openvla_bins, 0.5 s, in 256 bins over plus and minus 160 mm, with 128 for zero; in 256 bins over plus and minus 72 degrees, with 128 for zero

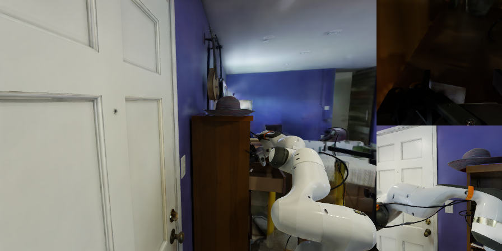R 336 288 1321, -90 44 6, -2 -17 98, 80. Camera 101, -3 -99 -13

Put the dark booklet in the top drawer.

128 125 128 128 128 128 235
